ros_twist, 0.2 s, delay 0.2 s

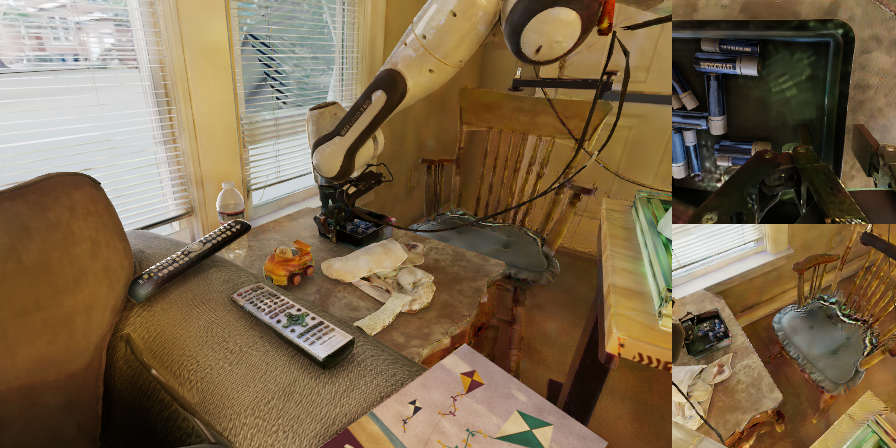R 695 34 30, -3 -17 -98, 15 97 -17, 36. Camera 218 799 460, 49 -77 -40, -84 -54 1

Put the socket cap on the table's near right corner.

twist: {linear: {x: 0.034, y: -0.113, z: 0.055}, angular: {x: 0.19, y: -0.32, z: 0.02}}
gripper: {position: 0.036}
